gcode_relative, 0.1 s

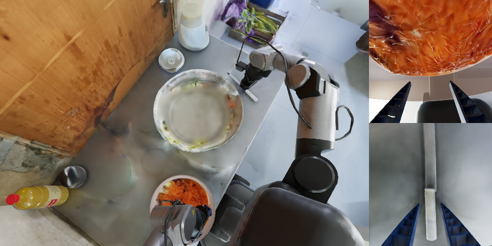R 256 -615 16, -2 2 -100, -32 -95 -1, 37. L 130 73 115, -43 -2 -90, 1 -100 2, 70. Camera 281 -10 965, 16 -26 -95, -85 -53 0

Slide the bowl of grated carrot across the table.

T1 G91 G1 X2.3 Y3.0 Z7.3 A0.0 B-0.1 C0.4 S38.8
T2 G91 G1 X1.8 Y1.0 Z6.2 A0.0 B-0.1 C0.0 S63.2
